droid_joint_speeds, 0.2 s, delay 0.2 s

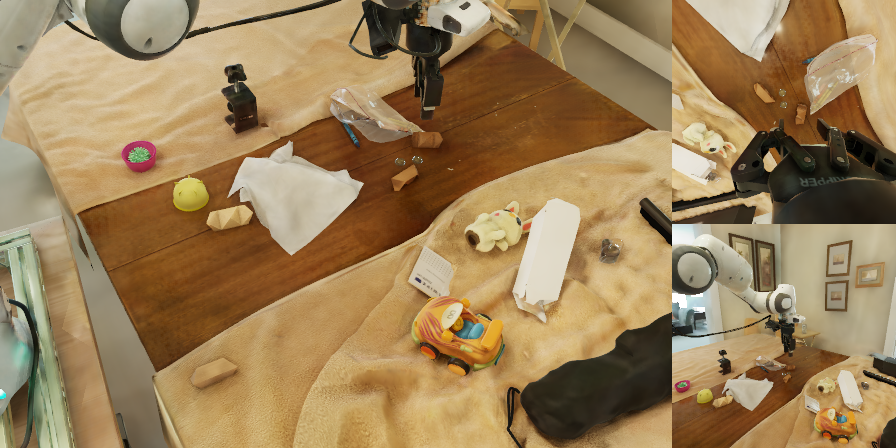R joints 7 50 6 -67 -7 119 35, 758 141 106, 3 -1 -100, 35 94 1, 62. Camera 223 -638 777, 30 63 -72, 90 -43 0

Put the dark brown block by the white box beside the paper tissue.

[0.00, 0.03, 0.00, 0.06, 0.00, -0.02, 0.00, 0.29]
